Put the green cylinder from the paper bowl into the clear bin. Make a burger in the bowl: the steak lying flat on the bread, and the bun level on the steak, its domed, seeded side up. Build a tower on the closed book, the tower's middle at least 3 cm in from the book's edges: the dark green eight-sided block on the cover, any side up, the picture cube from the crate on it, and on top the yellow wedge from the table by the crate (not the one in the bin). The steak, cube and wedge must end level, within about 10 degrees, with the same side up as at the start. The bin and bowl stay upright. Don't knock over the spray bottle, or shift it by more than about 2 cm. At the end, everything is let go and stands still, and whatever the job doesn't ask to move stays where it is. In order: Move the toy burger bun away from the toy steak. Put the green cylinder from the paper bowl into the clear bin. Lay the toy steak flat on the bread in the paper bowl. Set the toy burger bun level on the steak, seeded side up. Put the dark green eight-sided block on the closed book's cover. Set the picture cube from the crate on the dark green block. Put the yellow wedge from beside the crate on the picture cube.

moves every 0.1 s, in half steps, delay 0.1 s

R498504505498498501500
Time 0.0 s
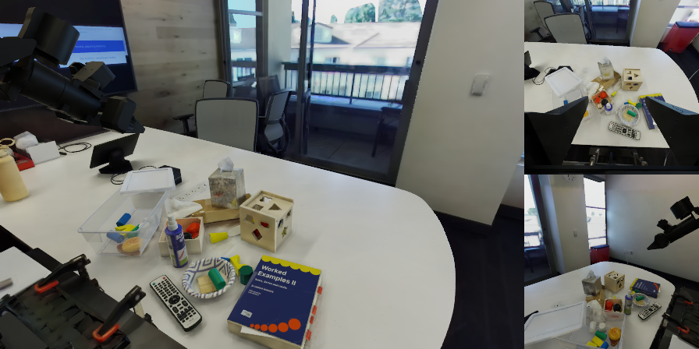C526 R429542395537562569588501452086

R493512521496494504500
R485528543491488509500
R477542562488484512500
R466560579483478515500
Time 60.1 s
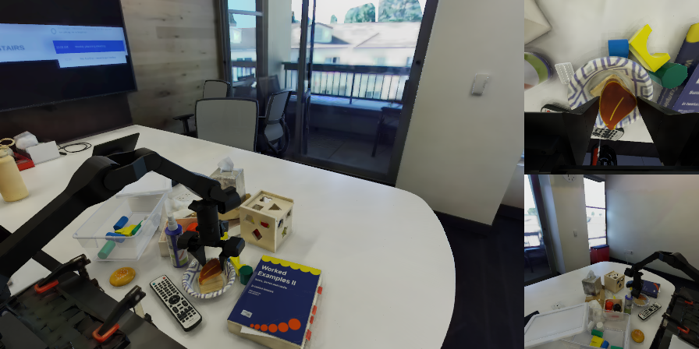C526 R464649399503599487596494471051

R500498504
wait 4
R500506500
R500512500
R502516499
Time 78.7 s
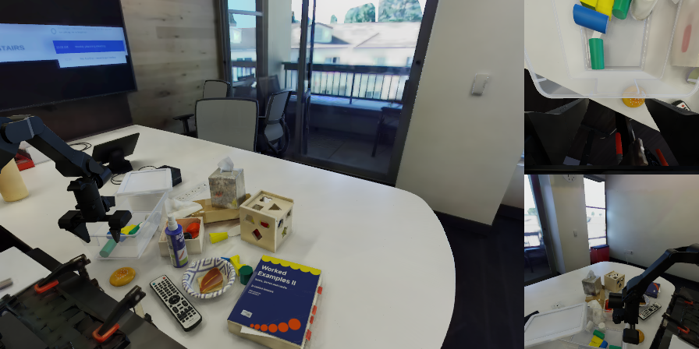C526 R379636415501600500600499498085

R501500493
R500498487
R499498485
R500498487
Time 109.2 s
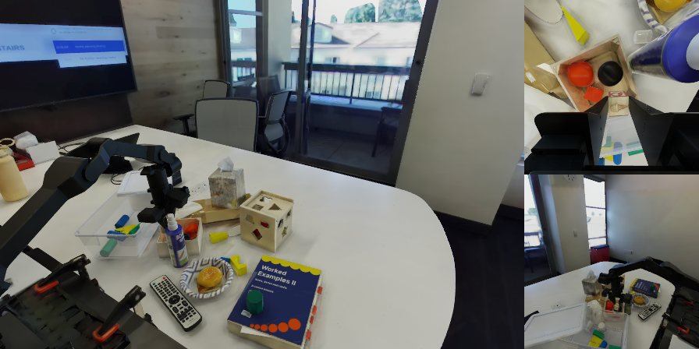C526 R424638435509599494472496404025

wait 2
R512466507505500497500
R538404515517500494500
R546384515521502492500
R528432506513502494500
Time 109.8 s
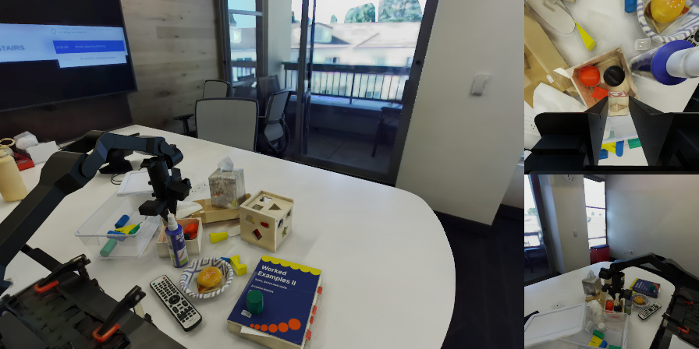C526 R428627437511599500472503404025

R506486499
R498506496
hold
hold
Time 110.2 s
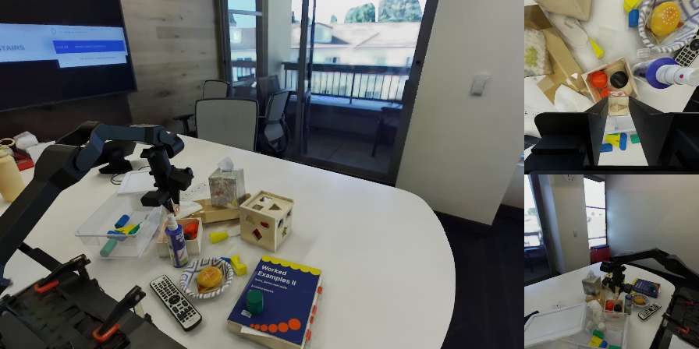C526 R430622438513599503472507404025

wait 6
R515500495
R556506473496502502500
R609508444496504500500
R652512414494506501500
R674518378492508502500
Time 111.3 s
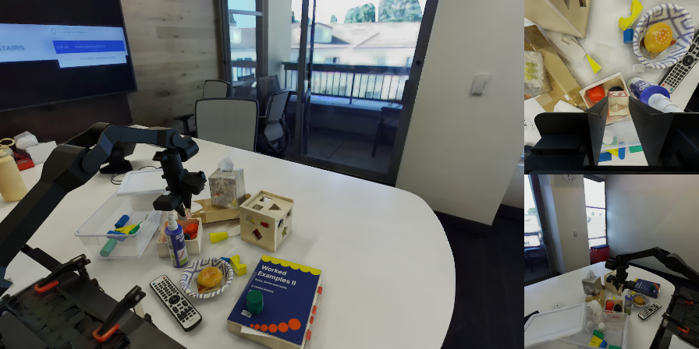C526 R444623430512599501469504405025

R684516349492510502500
R673520326492510502500
R654518315493510504500
R624516316493508504500
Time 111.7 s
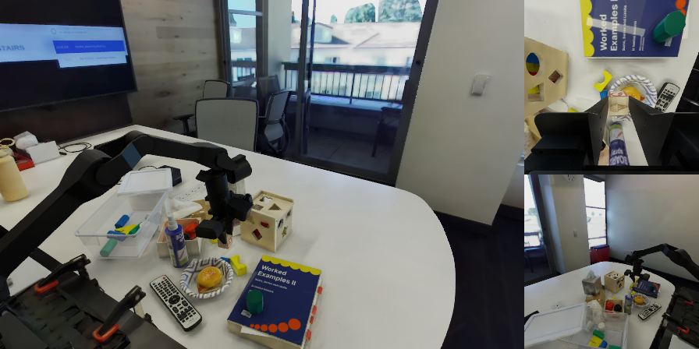C526 R480627399510599495463499407025

R593512336496506504500
R562510372497504504500
R534506421
R512500470
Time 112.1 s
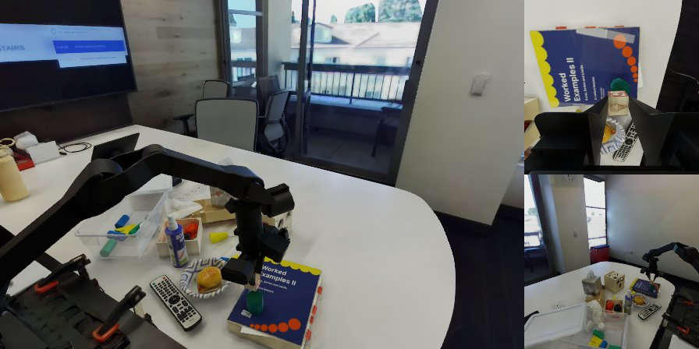C526 R497630369507599491459495409025

R501498497
hold
hold
hold
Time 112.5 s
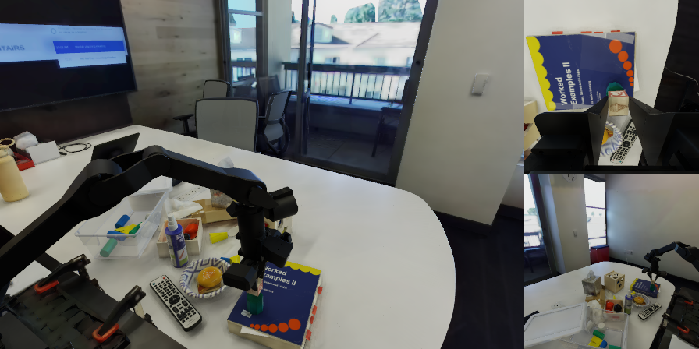C526 R498630367507599491459495409025

hold
R500504500
R502508499
R502510499
R500510500
R498510501
R498510501
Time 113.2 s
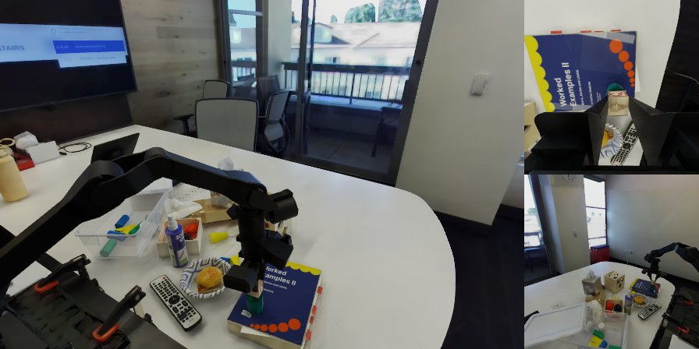C526 R498631367508599491459495409025

R498512501
R498512501
R500510500
R502508499
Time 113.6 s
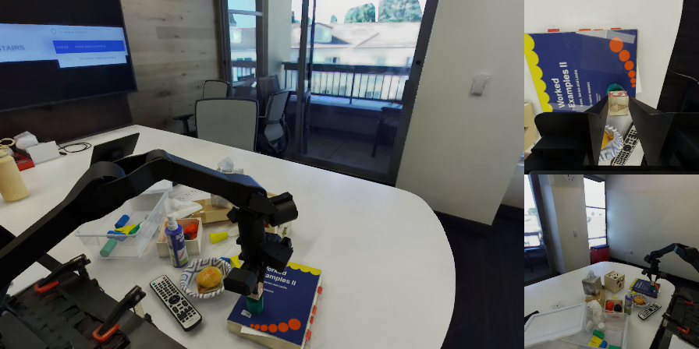C526 R498633367508599491459495409025

R500510500
R498510501
R497506499
hold
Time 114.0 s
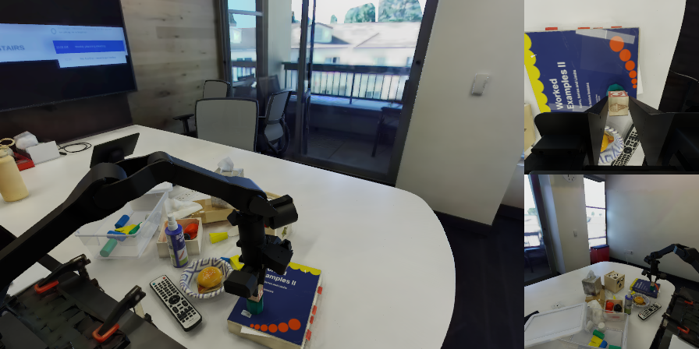C526 R498635367508599491459495409025

hold
hold
R500502500498500501520
R500500500498500501520
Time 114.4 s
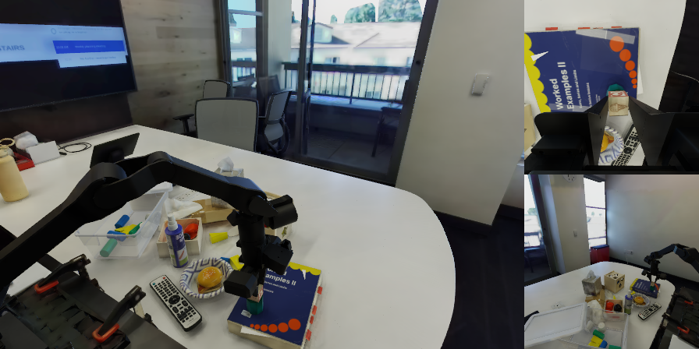C526 R498635367508599491459495409025

R500502500500500500513
hold
hold
hold
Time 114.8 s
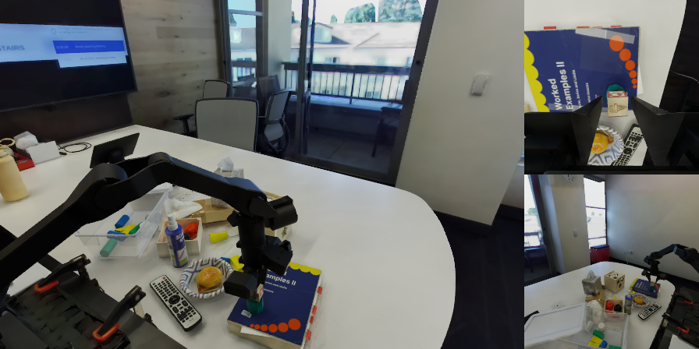C526 R498635367508599491459495409043

hold
hold
R500488500
R500476500
R500478500
